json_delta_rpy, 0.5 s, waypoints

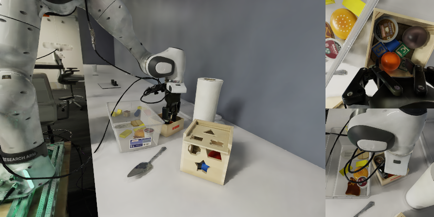R 570 -3 47, 0 -1 -100, 84 54 -1, 66. Camera 205 -629 374, 43 84 -33, 90 -44 5

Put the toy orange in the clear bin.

{"arm": {"position": {"x": 1.7, "y": -2.4, "z": -6.0}, "rotation": {"roll": 0.0, "pitch": -0.6, "yaw": 0.2}, "grip": 0.77}}
